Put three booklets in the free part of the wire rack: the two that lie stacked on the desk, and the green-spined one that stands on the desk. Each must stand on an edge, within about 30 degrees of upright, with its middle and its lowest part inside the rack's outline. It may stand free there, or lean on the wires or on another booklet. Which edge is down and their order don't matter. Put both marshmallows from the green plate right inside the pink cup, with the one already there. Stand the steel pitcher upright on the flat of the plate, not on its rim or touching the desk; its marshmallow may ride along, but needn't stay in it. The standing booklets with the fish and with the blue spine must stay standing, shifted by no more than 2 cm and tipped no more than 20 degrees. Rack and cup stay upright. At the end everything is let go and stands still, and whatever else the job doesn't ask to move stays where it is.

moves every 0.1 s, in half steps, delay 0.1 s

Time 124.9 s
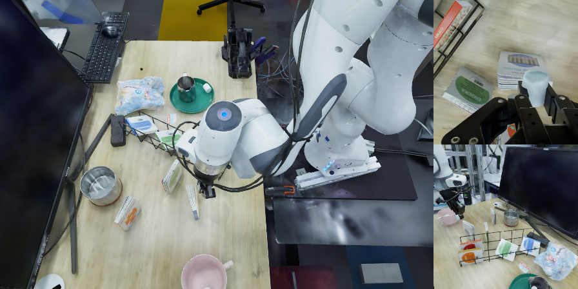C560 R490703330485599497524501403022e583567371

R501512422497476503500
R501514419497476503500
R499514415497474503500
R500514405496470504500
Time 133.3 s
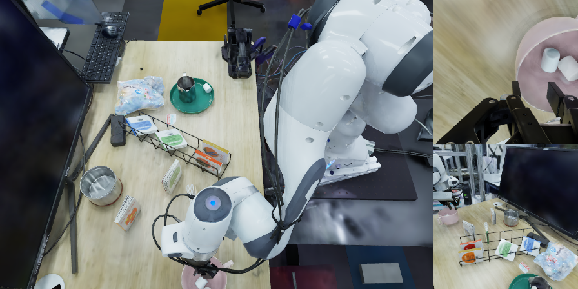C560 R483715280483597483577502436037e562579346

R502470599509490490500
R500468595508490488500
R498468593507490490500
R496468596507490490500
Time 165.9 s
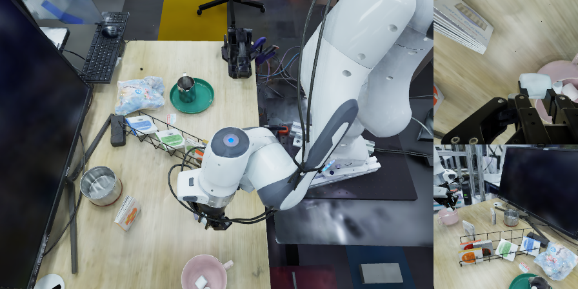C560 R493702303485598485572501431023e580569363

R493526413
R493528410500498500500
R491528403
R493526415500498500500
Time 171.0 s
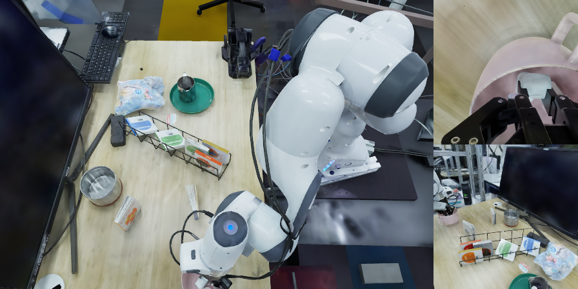C560 R493731273485598484575501434023e555586340

R488506489496500504500
R490506488494500503500
R492506490
R495506493
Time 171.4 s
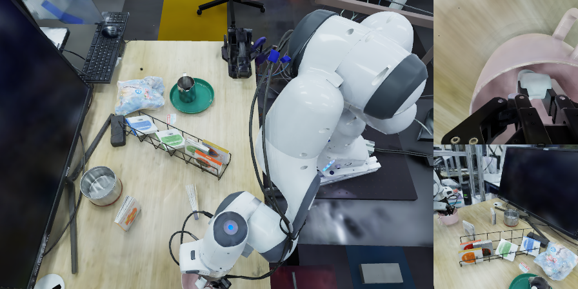C560 R492731272483597483575502434023e555587339

R497504497
hold
hold
hold
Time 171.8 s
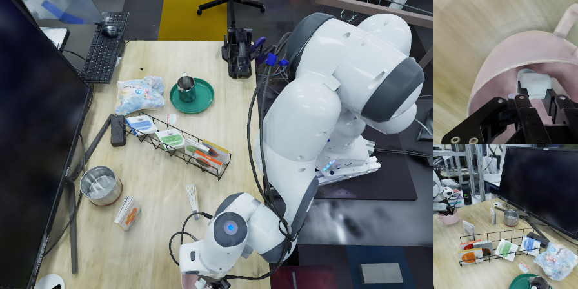C560 R492732271483597482575501434023e554588339

hold
hold
hold
hold
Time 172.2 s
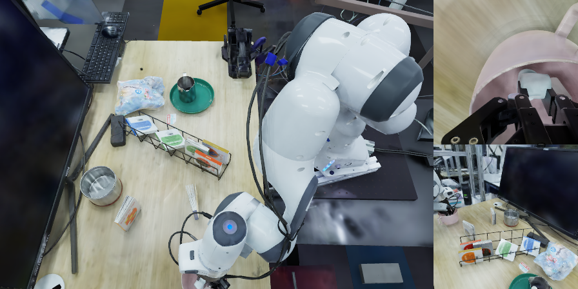C560 R491732271483597482575501434023e554588339

hold
hold
hold
hold
R501498501501500501518
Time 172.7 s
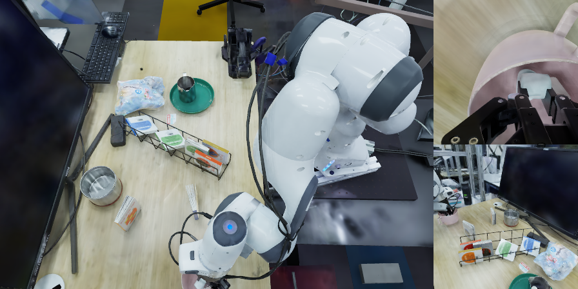C560 R491732271483597482575501434023e554588339

R501498501501500501518
R501498501501500501515
R501498501501500501506
hold
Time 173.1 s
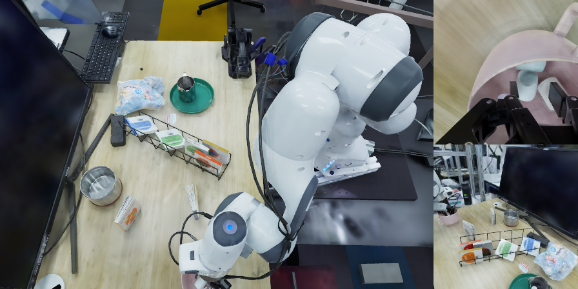C560 R491732271483597482575501434041e554588339

hold
hold
hold
hold
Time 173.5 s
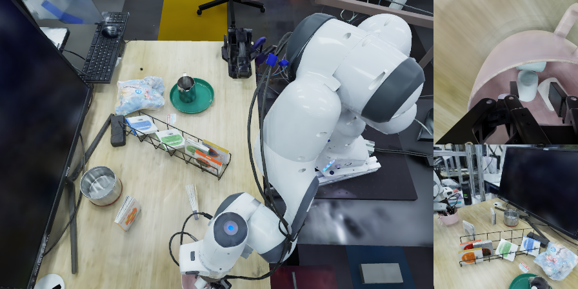C560 R491732271483597483575502434041e555588338

hold
hold
R503464503
R503432506
R508402510
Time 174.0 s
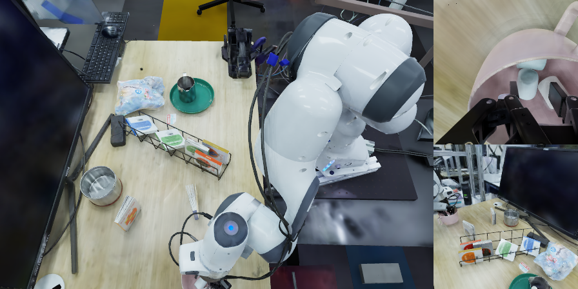C560 R491731270482597482575502434041e556587339

R516386518
R524380524
R528382528503498494500
R527418527503498494500
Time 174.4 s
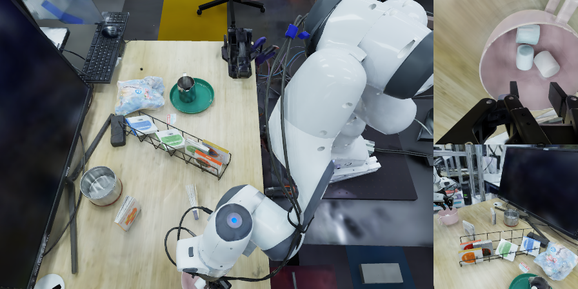C560 R490715270480596481574502433041e562580345

R521454525503496494500
R518486522504496496500
R513502515504496496500
R510506512503496494500
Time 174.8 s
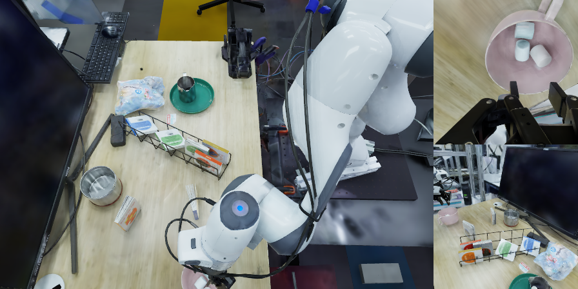C560 R492707272480596481574502433041e568575350

R508504510503496494500
R505502507
R502498504
hold
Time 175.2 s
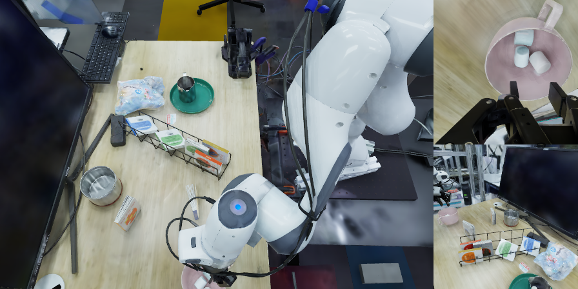C560 R493708273483597482575501434041e568575351

R500496497
R500496497
hold
hold
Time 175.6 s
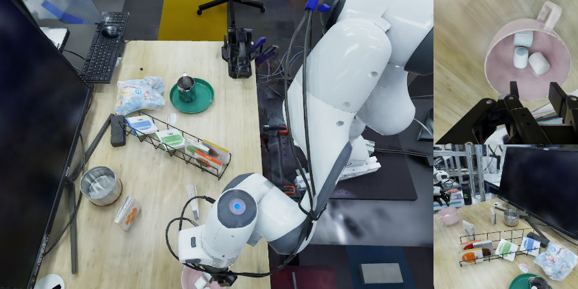C560 R494707273483597482575501434041e568575351

hold
hold
hold
hold
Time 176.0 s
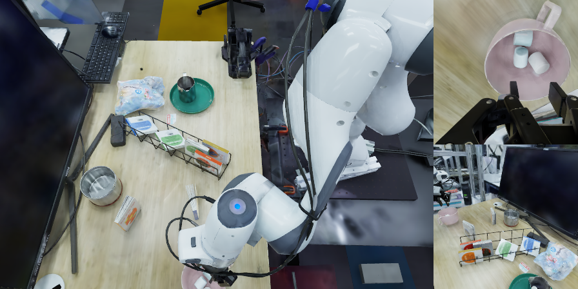C560 R494707273483597482575501434041e568575351

hold
hold
hold
hold
